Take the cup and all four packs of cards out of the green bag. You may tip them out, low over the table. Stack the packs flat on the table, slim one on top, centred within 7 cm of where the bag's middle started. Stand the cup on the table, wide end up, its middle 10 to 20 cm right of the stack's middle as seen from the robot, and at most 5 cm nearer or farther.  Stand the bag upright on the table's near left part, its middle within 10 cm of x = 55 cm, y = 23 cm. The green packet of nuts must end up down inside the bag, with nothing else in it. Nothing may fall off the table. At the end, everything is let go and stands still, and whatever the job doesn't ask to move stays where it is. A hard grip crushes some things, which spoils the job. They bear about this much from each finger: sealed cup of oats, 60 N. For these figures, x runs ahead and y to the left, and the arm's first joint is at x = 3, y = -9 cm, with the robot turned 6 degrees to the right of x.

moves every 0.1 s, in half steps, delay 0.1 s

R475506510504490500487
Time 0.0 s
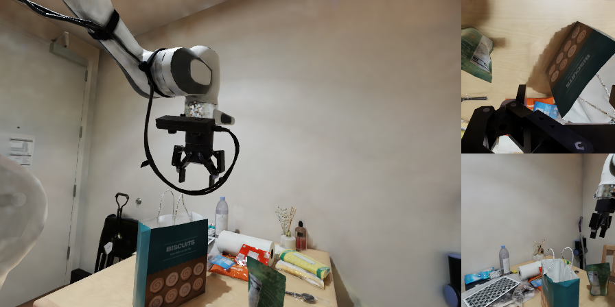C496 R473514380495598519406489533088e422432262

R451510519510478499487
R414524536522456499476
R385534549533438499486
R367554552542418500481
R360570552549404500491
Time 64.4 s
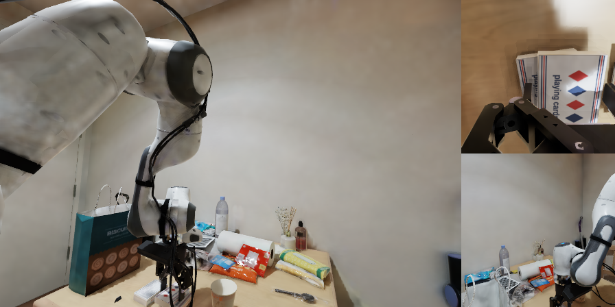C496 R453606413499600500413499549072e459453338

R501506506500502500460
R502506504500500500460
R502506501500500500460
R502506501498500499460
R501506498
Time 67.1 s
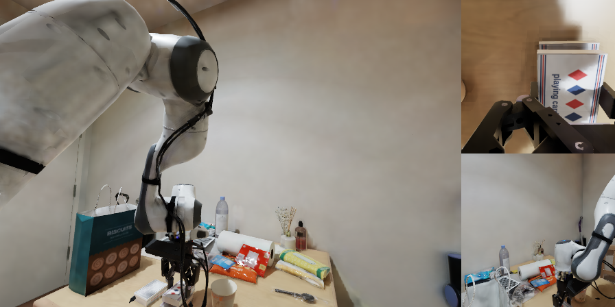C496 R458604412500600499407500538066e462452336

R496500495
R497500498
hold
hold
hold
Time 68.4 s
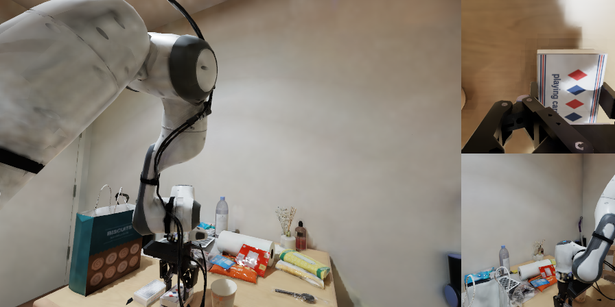C496 R457605410500600498408500538066e461452336

R503516511504500500519
R503516511503500499519
R502512508503500499512
R502508508
R500504507
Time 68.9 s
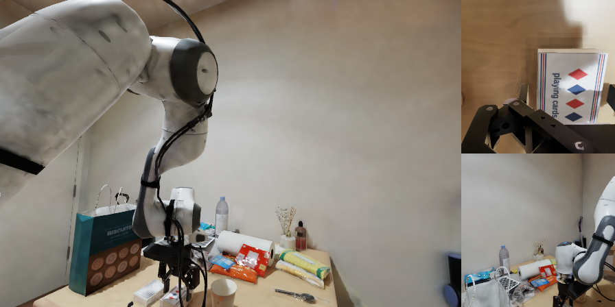C496 R457607411499600499407500538084e462453337

R501500506
R501500503
hold
hold
hold
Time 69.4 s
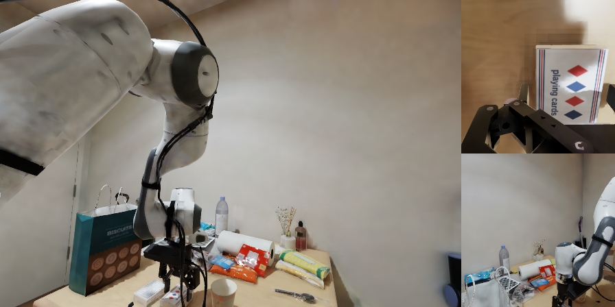C496 R457607412500600500408500538084e462454337

hold
R500484496
R500470493
R494446494
R490422496
R464410501497504501500
R442408502496504500500
R405444509494508499500
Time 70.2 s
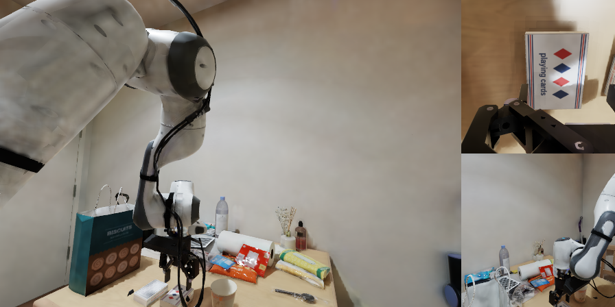C496 R455600416500600503408499540084e460451335

R379480517493512500500
R378522519493514500500
R391550524493514500500
R437550518493510500500
R478540510496506500500
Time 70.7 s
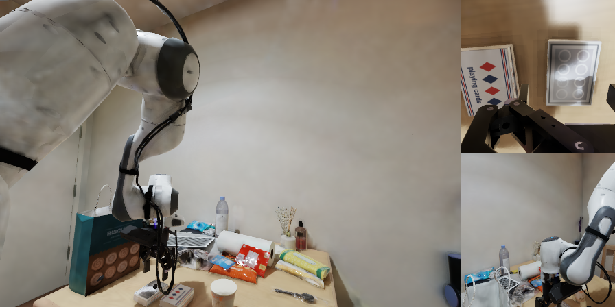C496 R434598421500600502411499545084e452450338

R504524505e496516518
R515510502
R510500504
R501498503
R497496501
